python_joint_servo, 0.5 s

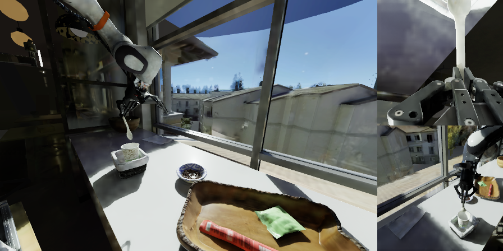R joints -19 -6 26 -132 43 114 -120, 450 194 298, -15 58 -80, -97 -23 2, 10. Camera 88 -410 388, 84 49 -22, 51 -86 2
arm.servo_j([-0.329, -0.107, 0.449, -2.307, 0.749, 1.996, -2.086])
arm.gripper.move(0.010)

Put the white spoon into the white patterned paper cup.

arm.servo_j([-0.310, 0.082, 0.460, -2.409, 0.839, 2.265, -2.286])
arm.gripper.move(0.000)
